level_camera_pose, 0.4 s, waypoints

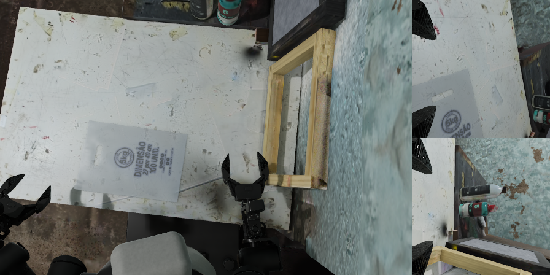R 117 1190 95, -8 18 98, 100 6 7, 92. L -564 1224 4, 32 59 74, 92 1 -40, 92. Camera 1448, 0 99 12, 100 0 0
R529798274492518598600506507092 L359806251532559574592501460092

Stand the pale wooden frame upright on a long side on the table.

R539778287512490599597523490092
